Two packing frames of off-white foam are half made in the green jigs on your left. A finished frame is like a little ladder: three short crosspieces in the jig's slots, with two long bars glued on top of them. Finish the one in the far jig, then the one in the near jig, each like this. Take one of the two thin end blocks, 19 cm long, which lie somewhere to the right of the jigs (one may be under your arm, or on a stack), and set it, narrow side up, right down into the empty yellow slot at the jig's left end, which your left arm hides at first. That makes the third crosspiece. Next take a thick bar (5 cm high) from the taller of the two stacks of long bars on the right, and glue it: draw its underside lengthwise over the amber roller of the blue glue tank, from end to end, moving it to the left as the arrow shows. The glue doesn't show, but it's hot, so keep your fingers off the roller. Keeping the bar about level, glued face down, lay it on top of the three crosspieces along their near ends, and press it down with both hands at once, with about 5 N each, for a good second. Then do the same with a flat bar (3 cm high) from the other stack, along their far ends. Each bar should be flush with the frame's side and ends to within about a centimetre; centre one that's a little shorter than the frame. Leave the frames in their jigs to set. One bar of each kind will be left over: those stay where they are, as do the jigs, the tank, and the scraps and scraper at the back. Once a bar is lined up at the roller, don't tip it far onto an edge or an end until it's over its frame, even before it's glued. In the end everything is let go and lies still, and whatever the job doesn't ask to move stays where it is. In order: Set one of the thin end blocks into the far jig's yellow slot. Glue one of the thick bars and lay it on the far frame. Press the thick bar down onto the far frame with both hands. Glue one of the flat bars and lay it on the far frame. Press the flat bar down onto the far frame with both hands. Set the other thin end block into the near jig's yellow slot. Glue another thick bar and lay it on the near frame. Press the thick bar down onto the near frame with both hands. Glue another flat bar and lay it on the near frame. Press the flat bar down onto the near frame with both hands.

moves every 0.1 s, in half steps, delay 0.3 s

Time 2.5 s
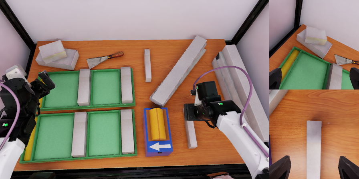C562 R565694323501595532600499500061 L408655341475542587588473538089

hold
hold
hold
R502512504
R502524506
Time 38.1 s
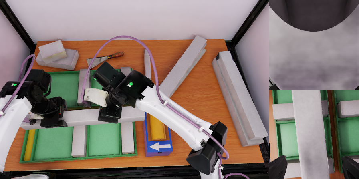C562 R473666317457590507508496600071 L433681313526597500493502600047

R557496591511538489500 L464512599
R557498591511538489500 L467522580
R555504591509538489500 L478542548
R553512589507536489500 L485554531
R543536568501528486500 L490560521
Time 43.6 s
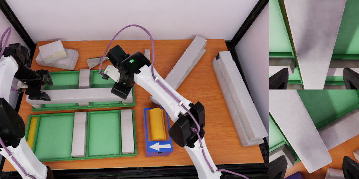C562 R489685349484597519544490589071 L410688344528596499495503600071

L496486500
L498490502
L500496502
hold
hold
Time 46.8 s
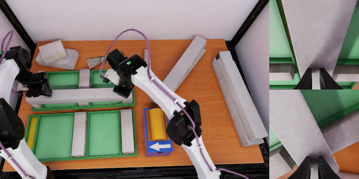C562 R489692349488598514543492590009 L409692343526597499495502600009

R516568481483500485500 L499546486486500499500
R516568481483500485500 L499546486484500499500
R515568483483500485500 L499544486484500499500
R515568483483500485500 L499544488486500499500
R516568481483500485500 L501540488486500499500
R515568483483500485500 L501540488486500499500
R515566483483500485500 L501540488486500499500
R515566483483500485500 L501538488486500499500
R515566483483500485500 L501538488486500499500
R515566483483500485500 L501538488488500499500
R515566483483500485500 L501538488486500499500
R513560483485500485500 L501538488488500499500
R513556485487500487500 L501538488486500499500
R507532493493500491500 L501538488488500499500
R500508500500500498500 L501538488486500499500
R500484502504500502500 L501528492490500499500
R498460504508500505500 L502518494494500500500
R498450504509500507500 L504492498502500500500
R498440504511500509500 L504468502510500501500
R498442504511500509500 L506450504516500501500
R498444504511500507500 L506434504522500502500
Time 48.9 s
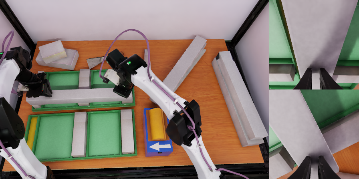C562 R489692349488598514543493590009 L409692343526597498495503600009

R498448504511500507500 L506438504520500502500
R498452504509500507500 L506444504518500501500
R498454504509500507500 L504458504514500501500
R498454504509500507500 L504468504510500501500
R498456504509500507500 L504470504510500501500
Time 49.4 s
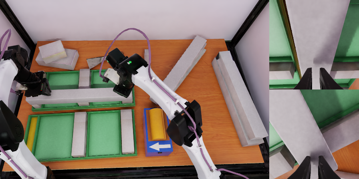C562 R489691349487598515543492590009 L409689343525597503495499600009

R498468502508500505500 L504470504510500501500
R498484502 L504470504510500501500
R498500502 L504474502508500501500
R496510502 L504484502
R496512502 L504494504
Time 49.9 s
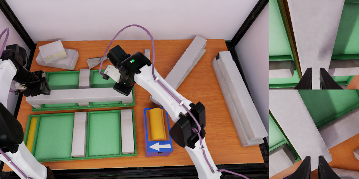C562 R489684349484597519544490589009 L409687343524597505495496600009

R496510502 L502502504
R496510502 L502502504
R496510502
R496510502 L502502504
R496510500
R498514500
R500516498 L502504500
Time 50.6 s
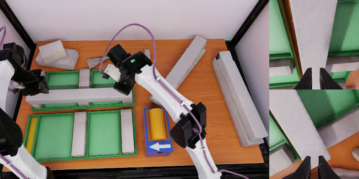C562 R489683349483597520544489589009 L409684343524597508495493600009

R500516500 L502506500
R500514498 L502506498
R500510498 L500506498
L500506498
L500506498
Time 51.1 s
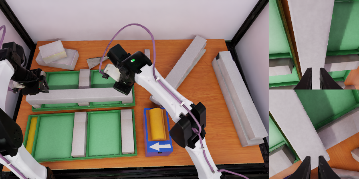C562 R489684350484597520544489589009 L409684344524597509495492600009

L500504498
hold
hold
hold
R502484498502500502540 L502484496
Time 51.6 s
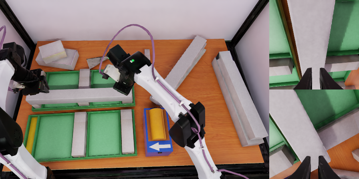C562 R489685350484597520544489589009 L409684344524597508495493600009

R504464498506500504540 L504466494
R516446501509508509540 L523448466502502502500
R528426506513516513540 L539438437502504504500
R553428516513536513536 L563434393500508504500
R574428534515552515519 L579424362502510506500
R594444550513568515500 L582426348501510508500
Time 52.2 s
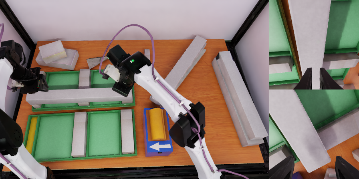C562 R489685349484597520544489589061 L410681343524597509495492600009

R604462555511576515500 L581436346501508510500
R604472557509578513500 L569452361497506510500
R602474552511580513500 L558464374495502512500
R600468552511580513500 L536480407493498509500
R602466550511580513500 L520492431491496509500
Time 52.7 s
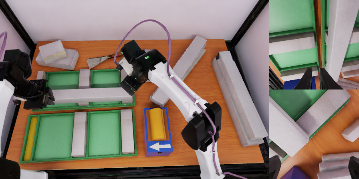C562 R504681354488596527570489571087 L426667320524597511504488599009

R604464551513580513500 L501502458491494507500
R606466549511582513500 L494508473493496507500
R609470547511582511500 L491508481495496508500
R609472545509582511500 L491508483498498506500
R607476547509582509500 L493508485498498506500
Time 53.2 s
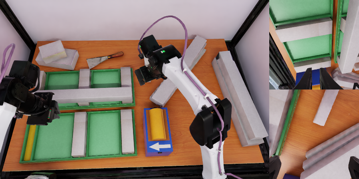C562 R522683363498595531594491532087 L434661307522597509506489599009

R607482547505582508500 L493508485498500506500
R609498543501580508500 L495504488
R611512537496580506500 L497502492
R602512526494574505500 L498500496
R591504521496566504500
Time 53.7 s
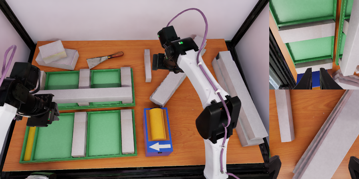C562 R541680373508593535599498485087 L433662306520598508505491599009

R566502505494550502500
R549500494494536500500
R531498486492522497500
R522498482492514497500
R519496485494510496500
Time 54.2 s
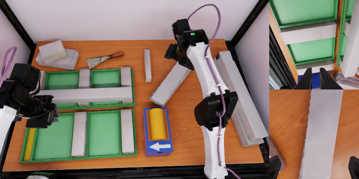C562 R556682381516594531586502449087 L433662305519598508505491599009

R519498485494508496500
R519498489496506496500
R517496491496506496500
R515496493498504496500
R512496495
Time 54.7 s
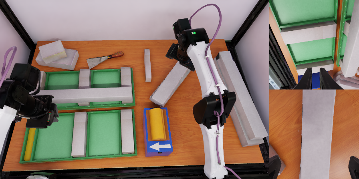C562 R557682380517595528583502444087 L433662305519598508505491599009

R506500496
R502500496
hold
hold
hold
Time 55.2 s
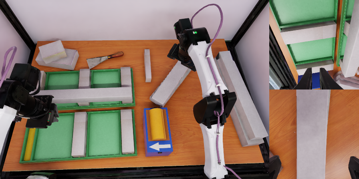C562 R559682379519594527582500442087 L433662305519598508505491599009

hold
R498496500
R498494500
R498494500
R498492502
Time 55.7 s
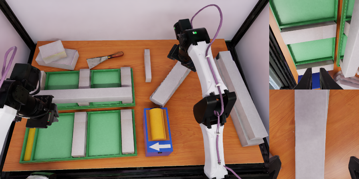C562 R559683379520595526582499442087 L433662305519598507505491599009

R498490504
R498486506
R498486506
R498486506
R499500514
